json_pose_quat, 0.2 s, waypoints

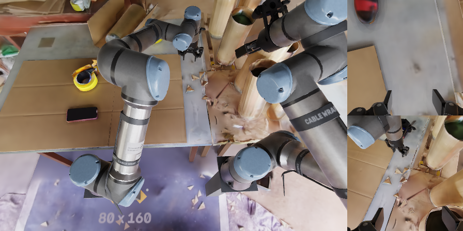R 351 -297 408, 47 17 -87, 34 -94 0, 87. L 654 -134 59, 7 -2 -100, -22 -98 0, 64. Camera -159 -20 928, 45 -1 -89, -4 -100 -1
{"right": {"position": [0.351, -0.297, 0.408], "rotation": [0.043, -0.951, -0.170, -0.254], "gripper": 0.087}, "left": {"position": [0.654, -0.134, 0.059], "rotation": [0.007, 0.993, -0.110, 0.038], "gripper": 0.064}}

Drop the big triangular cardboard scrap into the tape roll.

{"right": {"gripper": 0.088}, "left": {"position": [0.539, -0.134, 0.056], "rotation": [0.001, 0.992, -0.122, 0.014]}}
